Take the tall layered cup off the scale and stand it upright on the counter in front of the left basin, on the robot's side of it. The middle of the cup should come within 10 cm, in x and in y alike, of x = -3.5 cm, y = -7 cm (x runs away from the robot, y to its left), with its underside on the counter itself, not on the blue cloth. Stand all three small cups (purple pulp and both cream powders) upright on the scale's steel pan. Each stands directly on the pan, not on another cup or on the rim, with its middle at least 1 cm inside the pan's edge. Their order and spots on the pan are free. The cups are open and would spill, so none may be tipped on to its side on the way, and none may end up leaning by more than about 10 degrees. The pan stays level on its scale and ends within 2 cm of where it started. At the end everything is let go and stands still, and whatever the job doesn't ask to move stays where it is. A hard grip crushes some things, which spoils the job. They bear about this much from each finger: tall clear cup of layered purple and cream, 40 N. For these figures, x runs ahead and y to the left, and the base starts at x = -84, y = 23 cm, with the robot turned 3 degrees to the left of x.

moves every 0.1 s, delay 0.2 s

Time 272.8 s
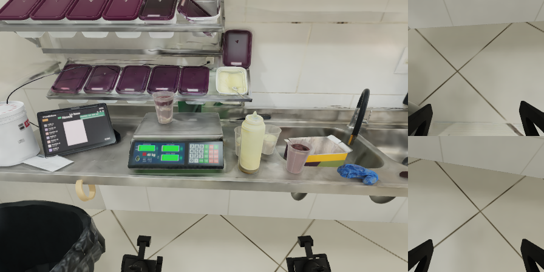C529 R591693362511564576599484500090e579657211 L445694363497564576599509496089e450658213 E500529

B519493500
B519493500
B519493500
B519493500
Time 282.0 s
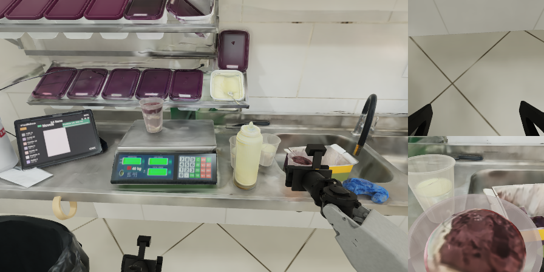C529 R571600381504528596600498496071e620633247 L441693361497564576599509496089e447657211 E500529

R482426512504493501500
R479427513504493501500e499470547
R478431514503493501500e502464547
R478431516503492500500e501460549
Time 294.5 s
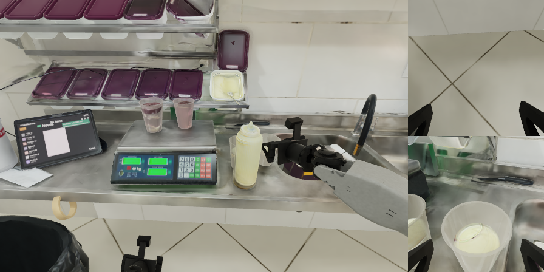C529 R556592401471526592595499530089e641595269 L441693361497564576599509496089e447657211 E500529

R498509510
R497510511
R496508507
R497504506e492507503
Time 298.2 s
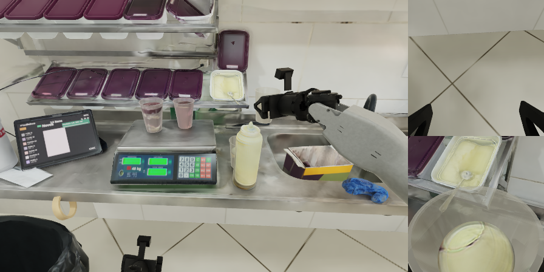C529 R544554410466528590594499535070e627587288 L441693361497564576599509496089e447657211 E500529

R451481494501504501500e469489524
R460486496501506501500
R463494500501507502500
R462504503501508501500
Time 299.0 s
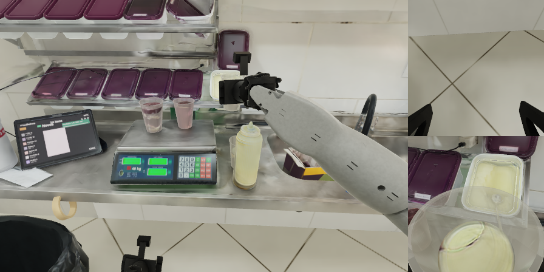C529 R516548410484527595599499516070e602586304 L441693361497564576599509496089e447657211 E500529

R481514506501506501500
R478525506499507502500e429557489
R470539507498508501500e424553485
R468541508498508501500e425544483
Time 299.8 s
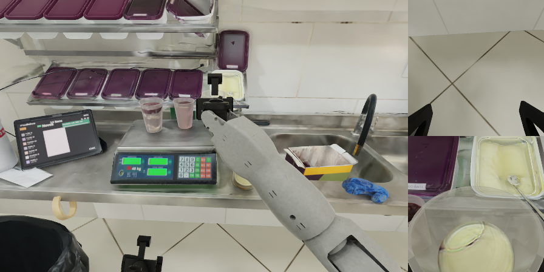C529 R502564417504526596600498496070e565608301 L441693361497564576599509496089e447657211 E500529

R495508503501503501500
R497505502501503501500
R497505501e483508493
R495505500e483509492
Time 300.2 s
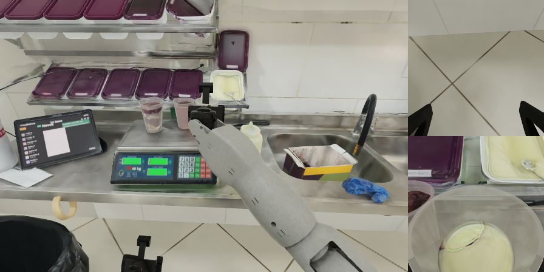C529 R499569418506527596600499494070e558611299 L441693361497564576599509496089e447657211 E500529

R494507499
R496508499
R499506501
R500503501e488506494
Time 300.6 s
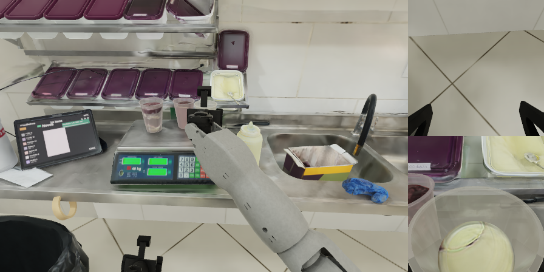C529 R497572418507527596600500493070e554614296 L441693361497564576599509496089e447657211 E500529

Re489505494
R498502498
R495501498
R497500499
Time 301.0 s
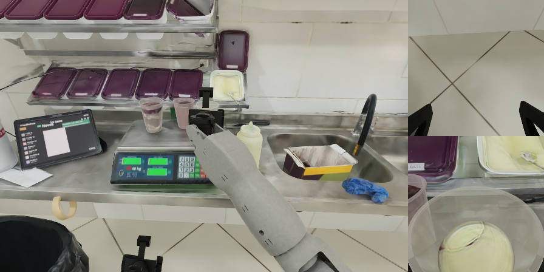C529 R499572419508526596600500491070e552615295 L441693361497564576599509496089e447657211 E500529

R498500499
R498501499
hold
hold
hold
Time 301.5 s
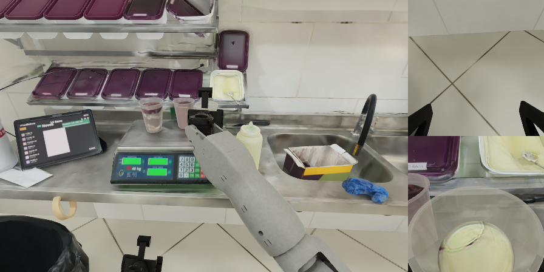C529 R498572419508526596600500492070e552615295 L441693361497564576599509496089e447657211 E500529

R500500500500501500520
R499500500500501500520
R500500500500500500514
hold
R503500501
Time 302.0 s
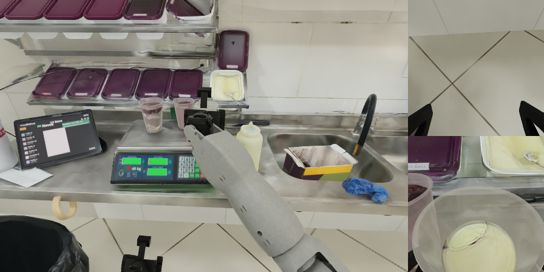C529 R497572418508526596600500492088e551615295 L441693361497564576599509496089e447657211 E500529

R502500501
hold
R500499486
R499498471
R497496464
R495496467e477521476
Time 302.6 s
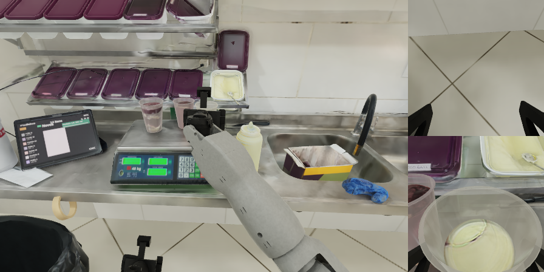C529 R497571415509525596600500491089e550617294 L441693361497564576599509496089e447657211 E500529

R495480468499496500500
R492464466499491501500
R498454474501487501500
R506456484502486501500
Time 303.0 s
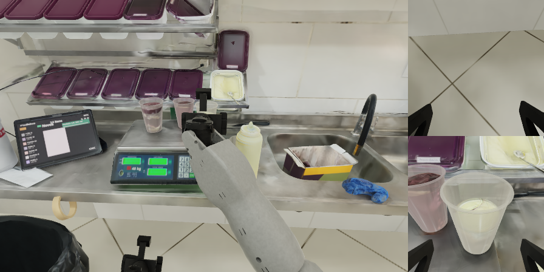C529 R496567402505527596600499495089e547622288 L441693361497564576599509496089e447657211 E500529

R515463496502486499500
R522468504501486498500
R522471507501484498500e571464525
R523473508502484498500e570462520
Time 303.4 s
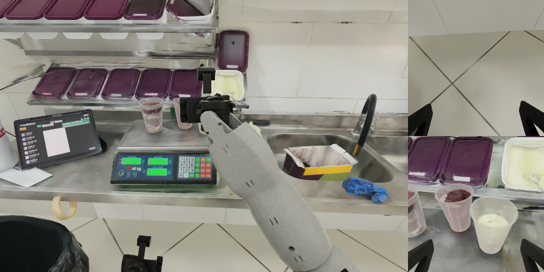C529 R495553396484527595599502516089e560616295 L441693361497564576599509496089e447657211 E500529

R524478508501483499500e570463513
R527481509501484499500e571462508
R532484510501483499500e575459503
R535487511501481499500e576456497
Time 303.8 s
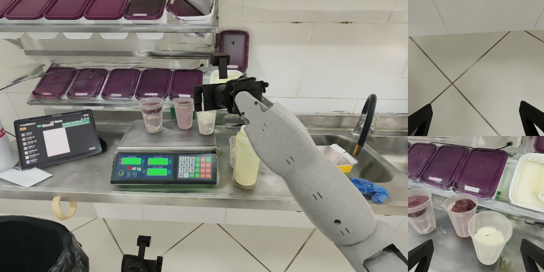C529 R499545397464526589593501537089e582605301 L441693361497564576599509496089e447657211 E500529

R539491511501479499500e578454492
R544494511501478499500e576452487
R547496511501477499500e572452484
R549498511501477499500e564454483
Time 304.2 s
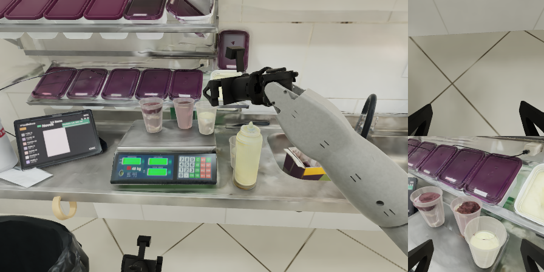C529 R505542399444525579582500558089e603592300 L441693361497564576599509496089e447657211 E500529

R551501513501478499500e553458483
R550503513501478499500e540464486
R545508512501478499500e527472490
R540513511501479499500e516479495
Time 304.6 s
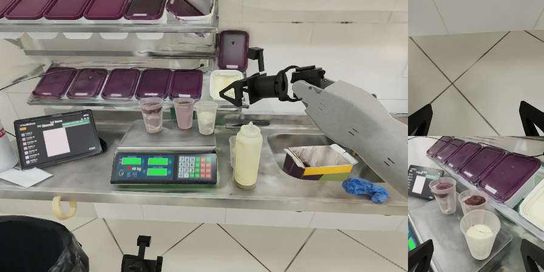C529 R516543401424525560562500579089e620580296 L441693361497564576599509496089e447657211 E500529

R535519510500479499500
R531524510500480500500
R526528510500483500500
R520530509500484500500
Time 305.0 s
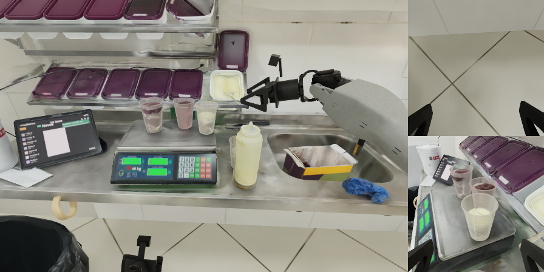C529 R530551403408525530531499595089e625573295 L441693361497564576599509496089e447657211 E500529

R509521505500489500500
R504521503501490500500
R505527500501487500500
R507526503500489500500
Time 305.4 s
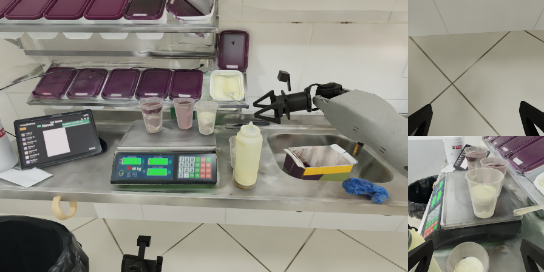C529 R536561405404526514515500599089e622572297 L441693361497564576599509496089e447657211 E500529

R505529503500490500500
R501527500500490500500
R499526500500492500500
R499523500500493500500
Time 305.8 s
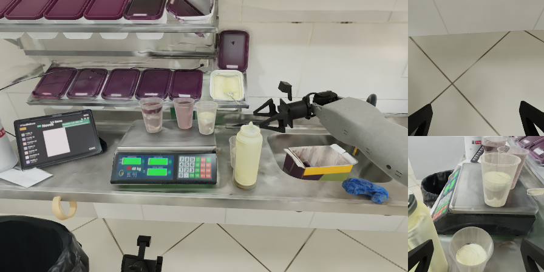C529 R540570404403525499499498600089e617573301 L441693361497564576599509496089e447657211 E500529

R500516500500495500500
R499513501
R498511500500498500500
R498511499
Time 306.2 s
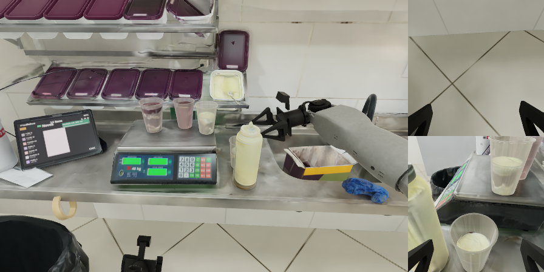C529 R540578405404525492491498600089e611575303 L441693361497564576599509496089e447657211 E500529

R497511499499498499500
R498510499
R498508500
R498508500500498500500
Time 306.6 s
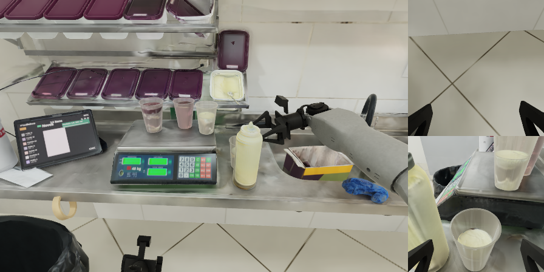C529 R540581404404526489488499599089e610576304 L441693361497564576599509496089e447657211 E500529

R499507499
R498505500
R498502499
R498501499
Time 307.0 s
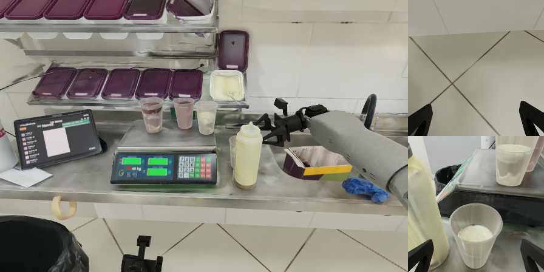C529 R540584404404526487487499599089e608576304 L441693361497564576599509496089e447657211 E500529

hold
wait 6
R499509501
R498519502
R492526501
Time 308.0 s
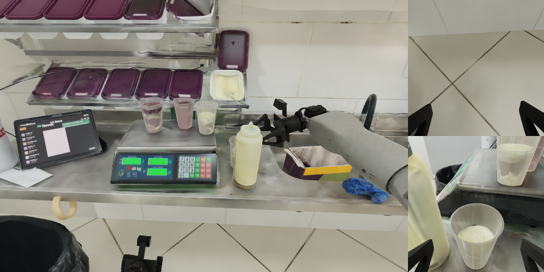C529 R540584404404526487486499599089e608577304 L441693361497564576599509496089e447657211 E500529

R488528499
R484524498
R482520498
R488511499
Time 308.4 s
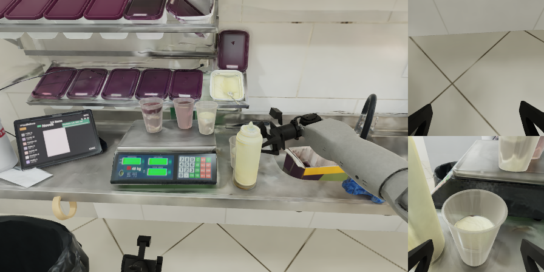C529 R536594404404526487486499599089e605580304 L441693361497564576599509496089e447657211 E500529

R488508498
R488507498
R487506498
R489505498
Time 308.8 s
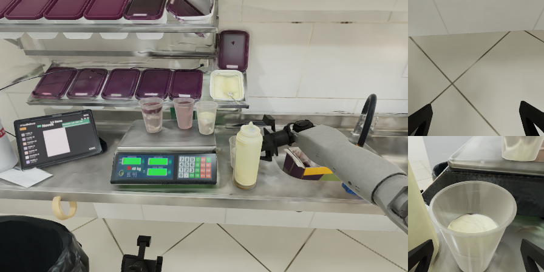C529 R532598404404526487486499599089e603583304 L441693361497564576599509496089e447657211 E500529

R490504499
R492502499
R492501499
R492502499
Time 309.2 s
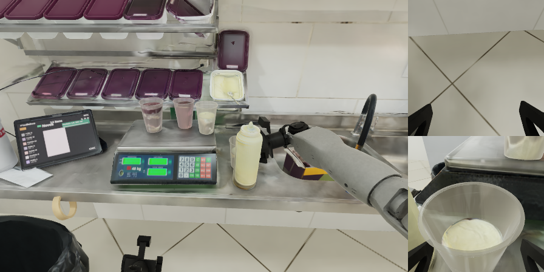C529 R528600403404526487486499599089e602584305 L441693361497564576599509496089e447657211 E500529

R491502499e501496501
R492502499e501496501
R496498499501500501495
R500493502502500501495
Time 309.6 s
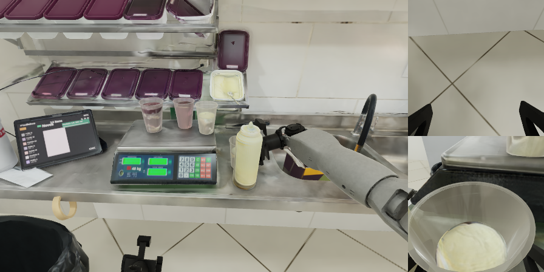C529 R525602402405526486486500599089e602584305 L441693361497564576599509496089e447657211 E500529

R501496502501500501492
R502497502500501500492
R502498501500501500492
R502498500500500500492
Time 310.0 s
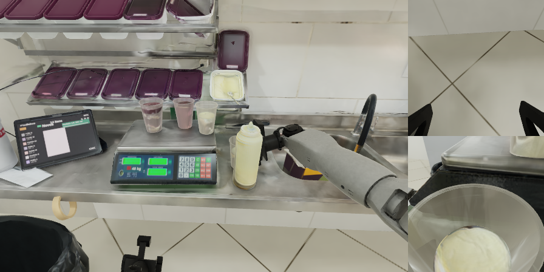C529 R524602402404526487486498599080e602584305 L441693361497564576599509496089e447657211 E500529

R502499501500500500492
R501498501500500500492
R501499501500501500492
R500499500500500500495
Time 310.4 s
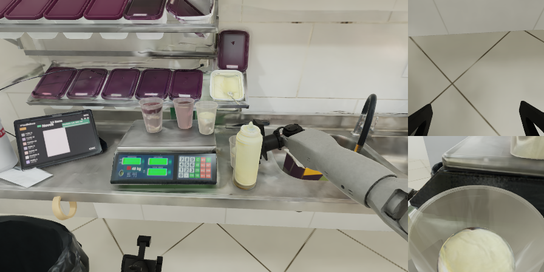C529 R524602402404526486485498599068e602584305 L441693361497564576599509496089e447657211 E500529

R501500500500500500495
R500500500500500500506
hold
hold
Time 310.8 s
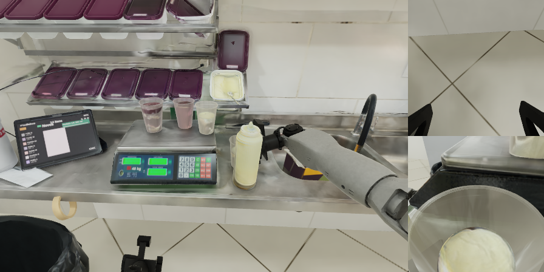C529 R524602403404526487486498599068e602583305 L441693361497564576599509496089e447657211 E500529

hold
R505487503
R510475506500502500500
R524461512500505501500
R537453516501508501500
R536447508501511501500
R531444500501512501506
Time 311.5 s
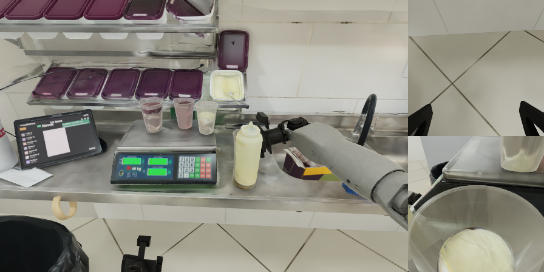C529 R529594405404527489489500599066e606580304 L441693361497564576599509496089e447657211 E500529

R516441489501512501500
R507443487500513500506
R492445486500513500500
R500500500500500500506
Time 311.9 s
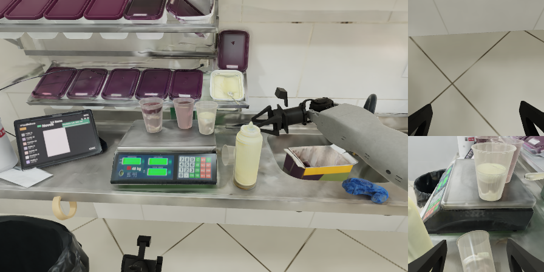C529 R538571405404525508508499600061e619574299 L441693361497564576599509496089e447657211 E500529

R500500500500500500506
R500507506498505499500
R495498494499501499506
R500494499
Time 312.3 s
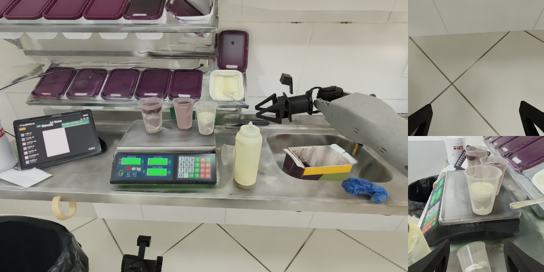C529 R538563405404525515516499599055e624571297 L441693361497564576599509496089e447657211 E500529

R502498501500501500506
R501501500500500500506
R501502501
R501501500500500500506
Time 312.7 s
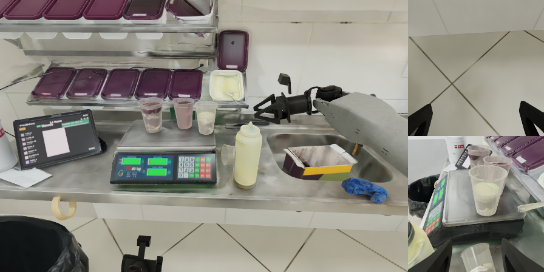C529 R537562404405525515516499599049e625571296 L441693361497564576599509496089e447657211 E500529

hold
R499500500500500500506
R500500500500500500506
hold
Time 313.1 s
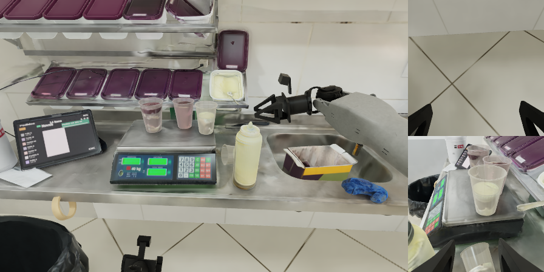C529 R537562404405525515516499599044e625571296 L441693361497564576599509496089e447657211 E500529

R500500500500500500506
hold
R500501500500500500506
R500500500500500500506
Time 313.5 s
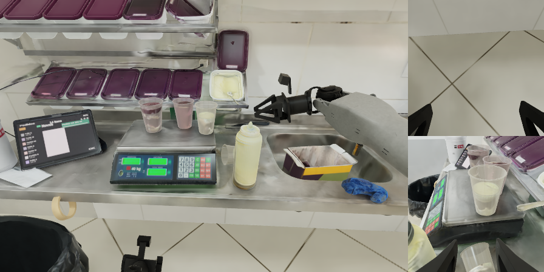C529 R537562404405525515516499599038e625571296 L441693361497564576599509496089e447657211 E500529

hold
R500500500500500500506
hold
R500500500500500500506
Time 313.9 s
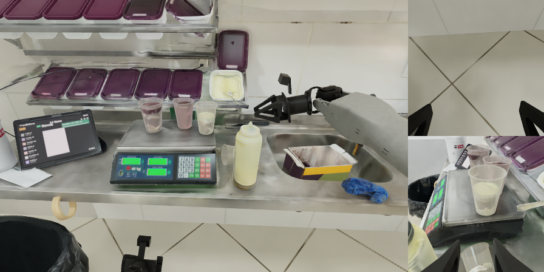C529 R537562404405525515516499599033e625571296 L441693361497564576599509496089e447657211 E500529

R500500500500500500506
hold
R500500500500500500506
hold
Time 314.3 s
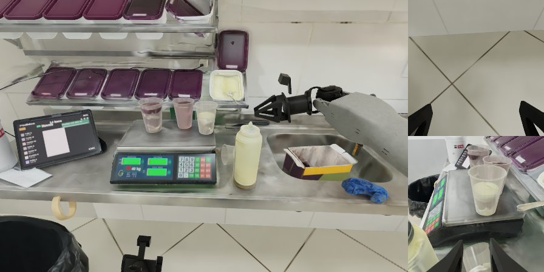C529 R537562404405525515516499599027e625571296 L441693361497564576599509496089e447657211 E500529

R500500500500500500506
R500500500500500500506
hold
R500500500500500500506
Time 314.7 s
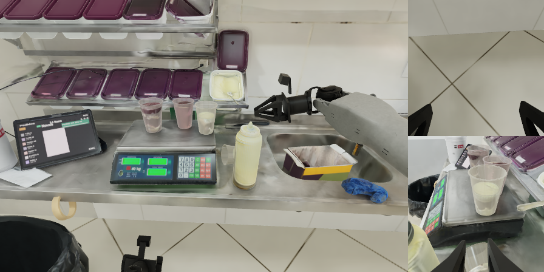C529 R537562404405525515516499599022e625571296 L441693361497564576599509496089e447657211 E500529

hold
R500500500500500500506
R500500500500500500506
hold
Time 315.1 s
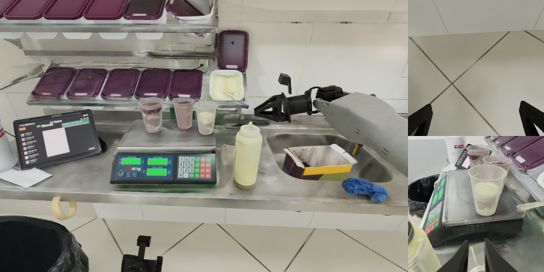C529 R537562404405525515516499599016e625571296 L441693361497564576599509496089e447657211 E500529

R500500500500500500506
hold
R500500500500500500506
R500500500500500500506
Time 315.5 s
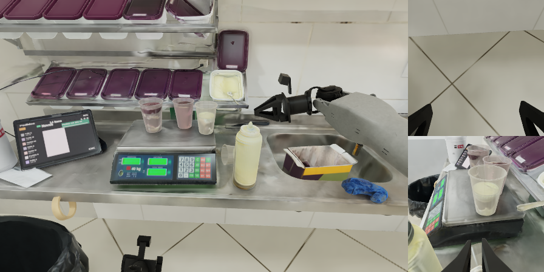C529 R537562404405525515516499599011e625571296 L441693361497564576599509496089e447657211 E500529

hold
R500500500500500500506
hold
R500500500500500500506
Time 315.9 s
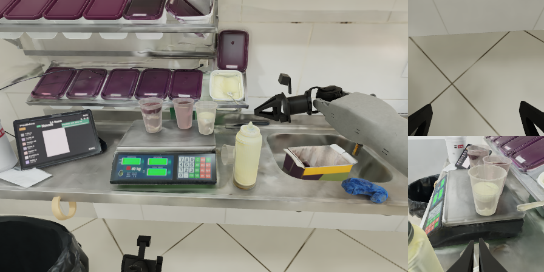C529 R537562404405525515516499599005e625571296 L441693361497564576599509496089e447657211 E500529

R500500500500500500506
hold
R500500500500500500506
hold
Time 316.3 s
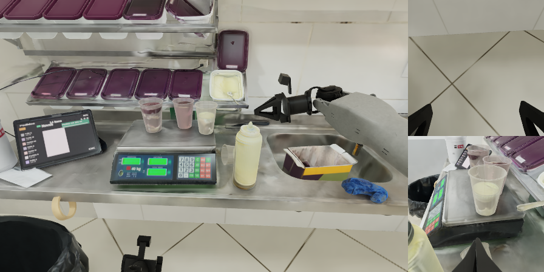C529 R537562404405525515516499599000e625571296 L441693361497564576599509496089e447657211 E500529

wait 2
R503506501500498496540
R506513501499496492540
R509518504499495487540
R507518504499493485540
R505518505500492484540
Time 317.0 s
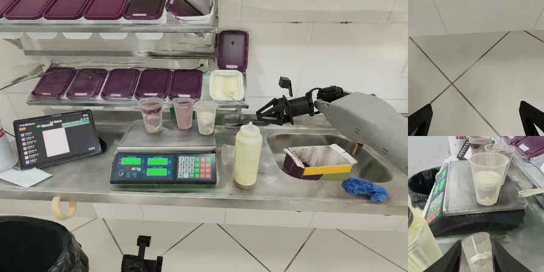C529 R540567404406533512513500599037e624570297 L441693361497564576599509496089e447657211 E500529

R504518506501493484531
R503519505501493484514
R502520505501492484505
R501520505501492484500
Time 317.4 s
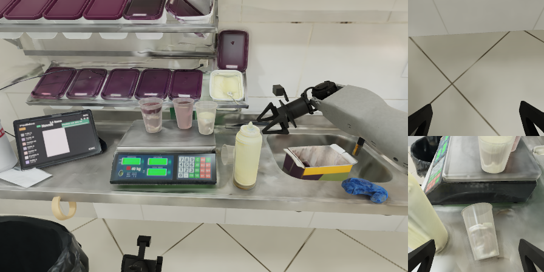C529 R544577405416554502503499600087e619564301 L441693361497564576599509496089e447657211 E500529

R499517505502493486500
R497510504501495491500
R497508503501496492500
R499509503502496492500
